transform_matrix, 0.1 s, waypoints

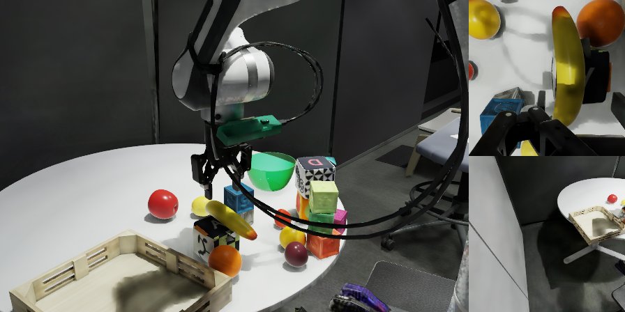R 521 -251 153, 0 1 -100, 42 91 1, 70. Camera 73 502 580, 45 -81 -36, -87 -49 0
matrix: -0.909 0.418 0.001 0.521 0.418 0.909 0.007 -0.251 0.002 0.006 -1.000 0.153; gripper: 0.070

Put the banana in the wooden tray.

matrix: -0.909 0.417 -0.003 0.522 0.417 0.909 0.005 -0.253 0.005 0.004 -1.000 0.117; gripper: 0.071
